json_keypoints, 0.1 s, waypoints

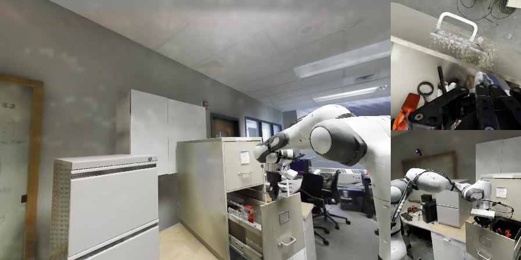R 427 -380 406, 6 3 -100, -13 99 2, 0. Camera 53 510 729, 74 -67 10, -67 -74 -3
{"arm": {"points": [420.5, -383.1, 526.0, 428.6, -389.7, 406.1, 426.1, -369.9, 406.5]}}

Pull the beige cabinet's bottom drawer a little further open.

{"arm": {"points": [387.8, -373.1, 530.1, 400.4, -380.2, 410.6, 397.8, -360.3, 410.8]}}
